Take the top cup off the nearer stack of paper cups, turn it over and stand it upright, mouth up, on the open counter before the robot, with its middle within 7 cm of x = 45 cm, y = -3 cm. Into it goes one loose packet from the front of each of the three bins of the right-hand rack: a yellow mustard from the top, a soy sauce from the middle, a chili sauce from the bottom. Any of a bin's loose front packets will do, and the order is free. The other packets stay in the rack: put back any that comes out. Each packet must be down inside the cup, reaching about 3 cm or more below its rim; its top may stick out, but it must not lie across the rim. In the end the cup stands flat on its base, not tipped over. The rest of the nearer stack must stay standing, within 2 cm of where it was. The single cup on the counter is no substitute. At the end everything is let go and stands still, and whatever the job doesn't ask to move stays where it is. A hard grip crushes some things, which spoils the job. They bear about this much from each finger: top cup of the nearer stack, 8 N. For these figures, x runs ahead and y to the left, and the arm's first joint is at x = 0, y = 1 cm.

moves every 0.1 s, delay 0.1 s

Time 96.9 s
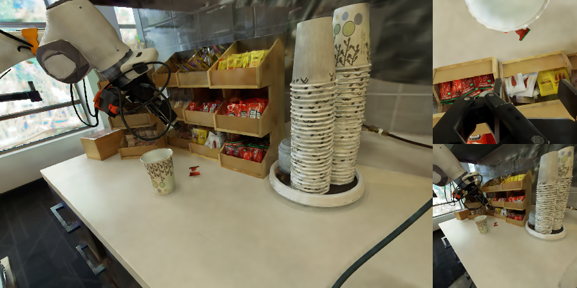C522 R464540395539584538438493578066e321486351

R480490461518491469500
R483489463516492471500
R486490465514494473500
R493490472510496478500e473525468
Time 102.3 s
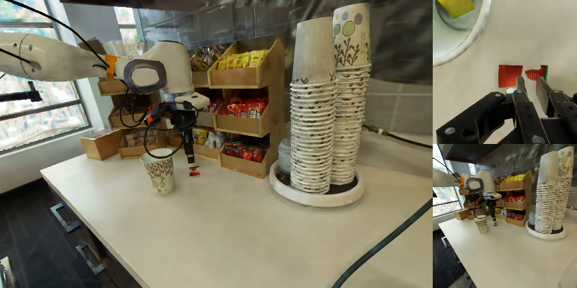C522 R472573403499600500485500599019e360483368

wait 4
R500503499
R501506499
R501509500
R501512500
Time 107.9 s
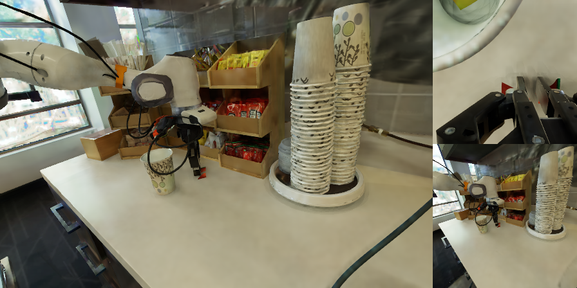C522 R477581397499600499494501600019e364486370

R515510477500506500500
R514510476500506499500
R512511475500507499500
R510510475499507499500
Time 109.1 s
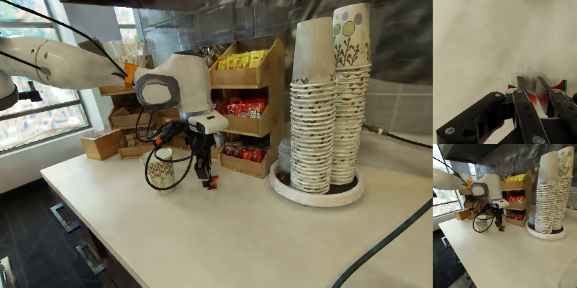C522 R485581379499600500511501599019e369485370

R501508483500504499500
R500509485499503499500
R500509485
R500509485499503500500
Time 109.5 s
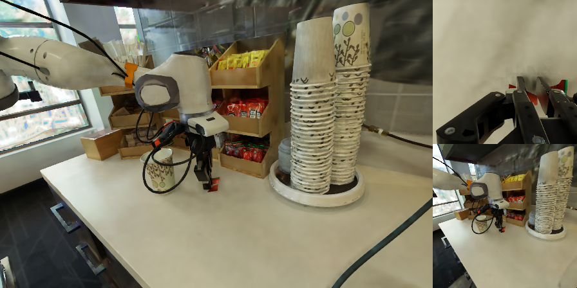C522 R485581376499600500513500599019e370485370

R500508485
R500508485
R500507486
R499507489
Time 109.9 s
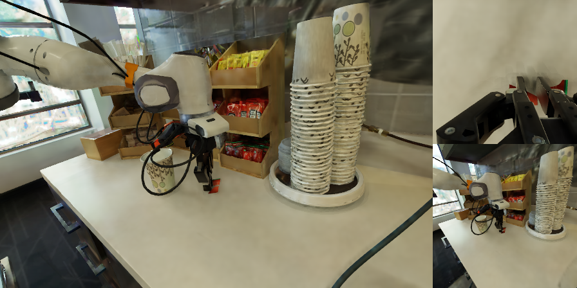C522 R486581374499600500515500599019e370485370

R499507491
R499507492
R499507492
R500500500
hold
hold
hold
hold
Re500500500
Re500500500
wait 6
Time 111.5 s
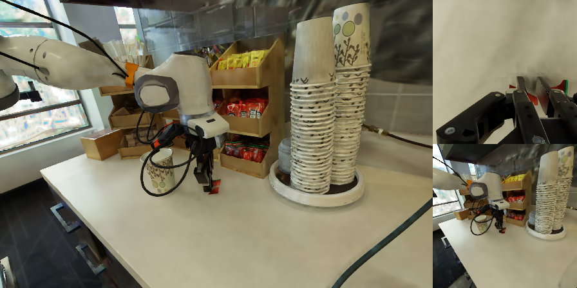C522 R486581374499600500516501599019e370485370

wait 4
R499507498
R499507497501501500500
R498508493501502500500
R497508489501503500500
R496508482501505500500
R494508475501507500500
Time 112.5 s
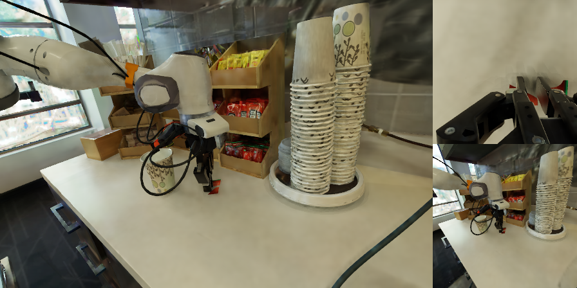C522 R486581374499600499517501599019e370485370

R492507468501509500500
R490507464501510500500
R487508463501511500500
R486507463501511500500
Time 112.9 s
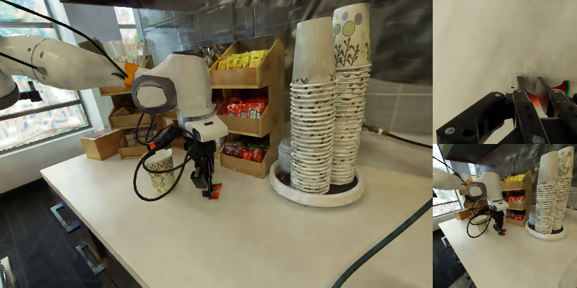C522 R485581366499600498525502597019e370484369

R485506465501511499500
R485506466501510499500
R484507467501510499500
R484507467502510499500
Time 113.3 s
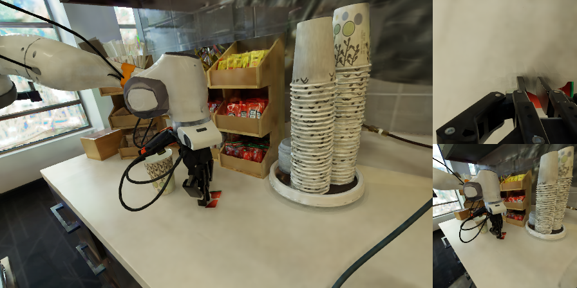C522 R483581358499600498533502594019e368484369

R484507466502511499500
R483505466502511499500
R482505466502511499500
R481503467502510499500
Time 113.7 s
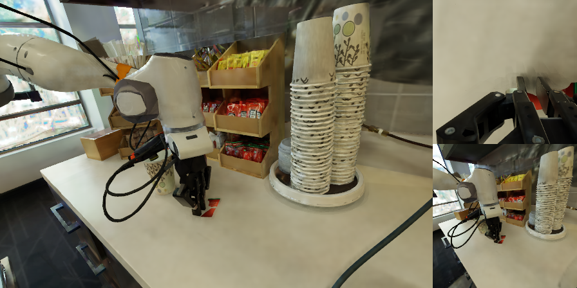C522 R480582348499600498543502590019e366483369

R480504469502510499500
R481503471502510499500
R481502471502510499500
R481502471502510499500
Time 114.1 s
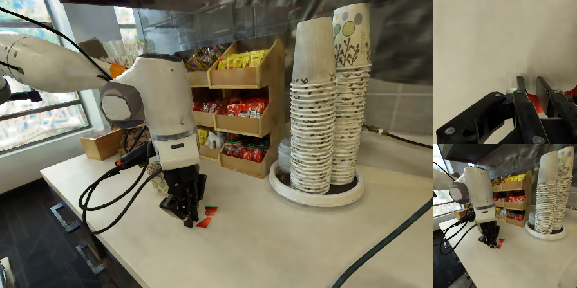C522 R476582341498600498551503586019e365482368

R481502471502510499500e488500499
R482502472502509498500e489501499
R486502478502507498500
R487502481502507498500
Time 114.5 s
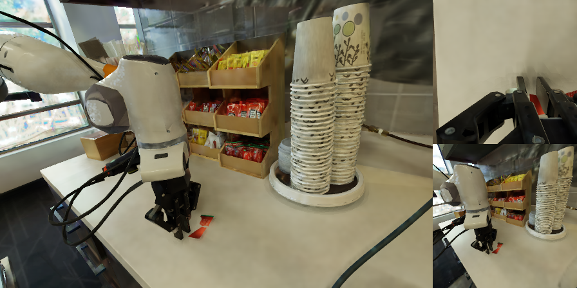C522 R472582333498600498558503581019e363482368

R489502483502506498500
R490503484501505498500
R491504486501504498500
R491505487501504498500
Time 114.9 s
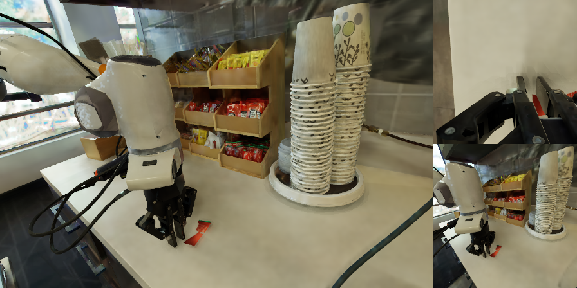C522 R470582330498600499562502579019e362481368

R491505487501504498500
R491505486501504498500
R491505486500504499500
R491505487500504499500
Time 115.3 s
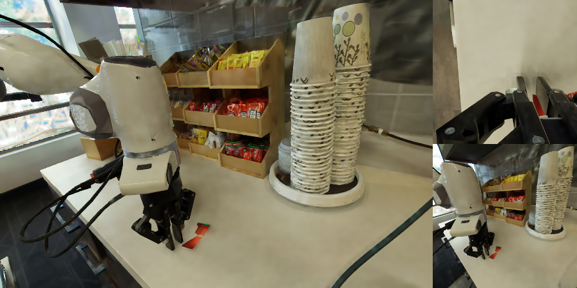C522 R469582328498600499564502577019e362481368

R492505489500503499500
R492505490
R493505491
R493505492
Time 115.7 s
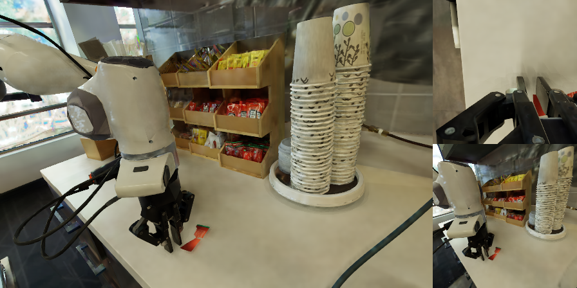C522 R469582327498600499565502576019e362481368

R500500500500500500500
hold
hold
hold
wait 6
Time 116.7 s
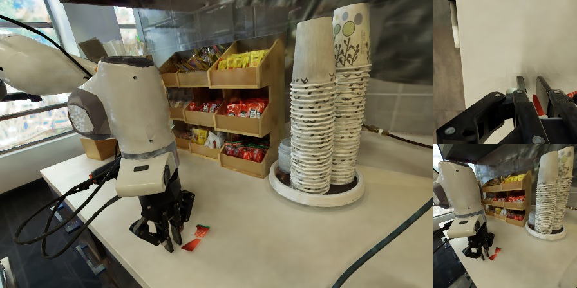C522 R469582327498600499565502576019e362482368

hold
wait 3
R500498500
R500495500
R501489500
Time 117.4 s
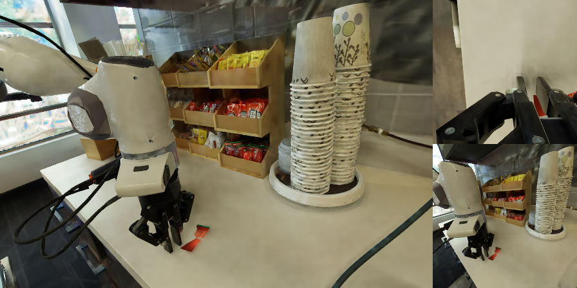C522 R469582327498600499565502576019e362482368

R504483500
R510479498
R516478498
R523480497500498499500
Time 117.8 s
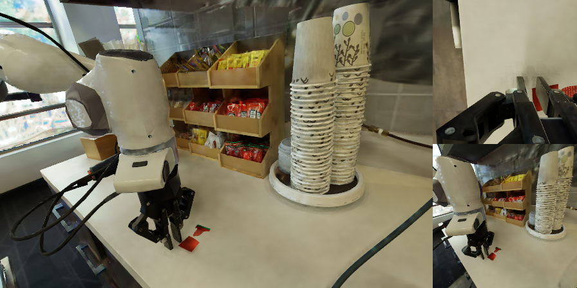C522 R470579327498600500566501576019e363482368

R529482496
R526485495
R522487496
R515490497
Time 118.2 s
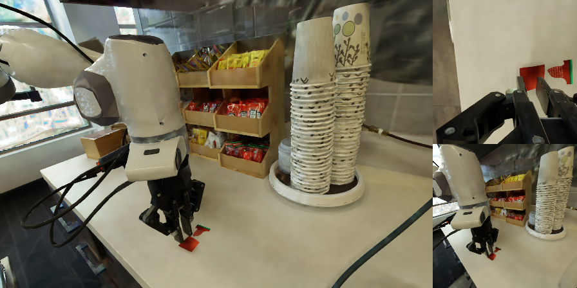C522 R476575326500600499566501575019e367482368

R509493499500497501500
R505495500500497501500
R503495500500497501500
R502496500500497500500
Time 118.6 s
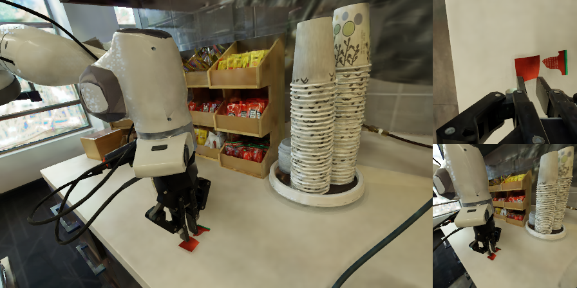C522 R479574326500600499566501575019e369482368

R502496499500497500500
R502496500
R502496500
R503497500
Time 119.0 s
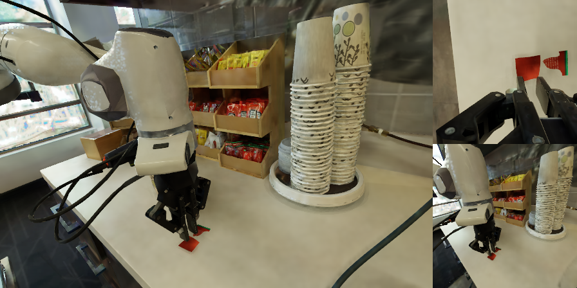C522 R479574326499600498564502576019e369481368

R502498499
R502499499
hold
hold
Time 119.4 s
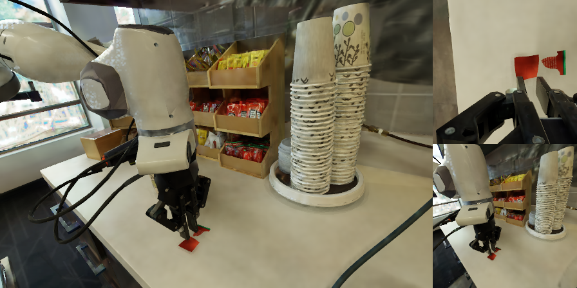C522 R479573326499600500564501577019e370480367

hold
hold
hold
hold
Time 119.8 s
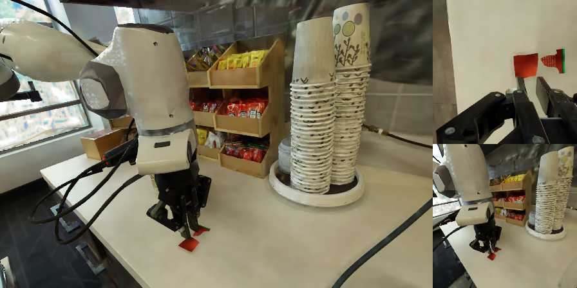C522 R479573325499600500564500577019e370480367

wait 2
R499503503500498500500
R500505506500497500500
R501509515500492500500
R503513523500488500500
R504515525500488500500
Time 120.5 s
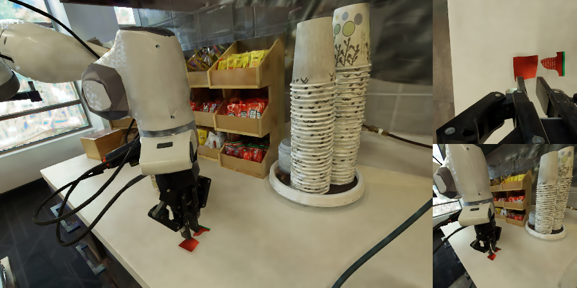C522 R479574327499600499560501580019e370480367

R504515523501490500500
R504514516502494499500
R504513510502497499500
R504510506
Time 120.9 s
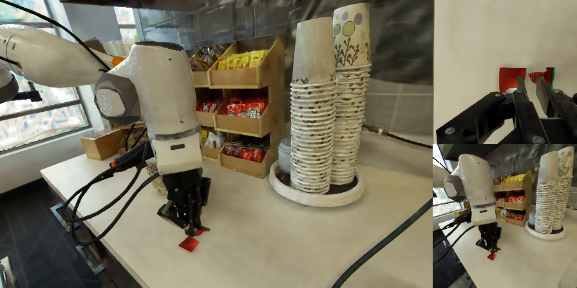C522 R480579332498600498552503586019e370481368

R504508504
R504505503
R504504503503501499500
R504503503503501499500
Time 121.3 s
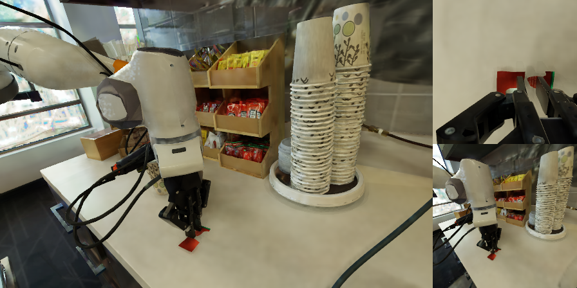C522 R479580333498600497551503586019e370481368

R504503503
R503503502
R502502501
R501501501
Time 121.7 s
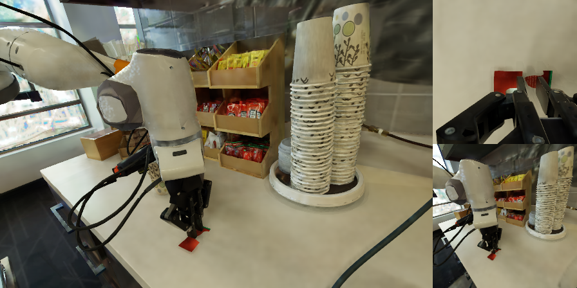C522 R480581333499600500552501585019e370481368

hold
hold
hold
hold
R500501501
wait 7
R500513500
R500515499
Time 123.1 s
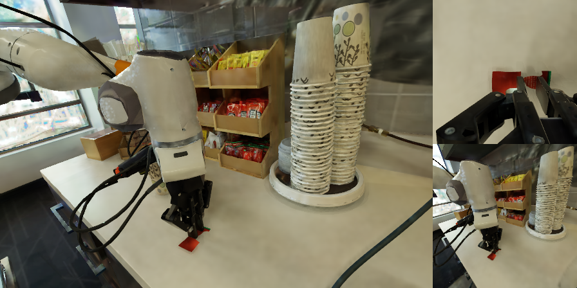C522 R480581334499600500552500586019e371481368

R500514499
R498512498
R496511497
R495510495
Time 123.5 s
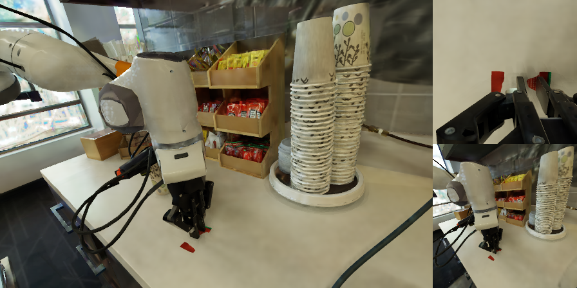C522 R481582334501600501552499585019e371481368

R492509491499501501500
R488508486499503501500
R484508481499504501500
R480507477499505501500
R476507474499506502500
R473506473499506502500
R471506474499506502500
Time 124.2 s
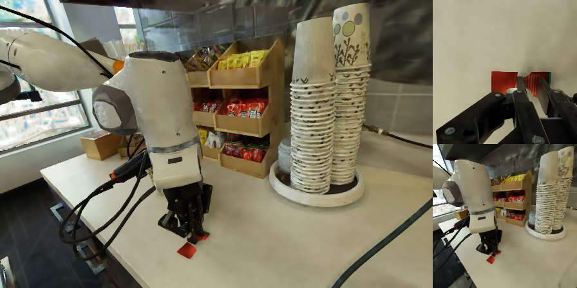C522 R480581329501600501556499583019e371481368

R470506475499506502500
R474506481499505502500
R475505483499505502500
R477505485499505501500
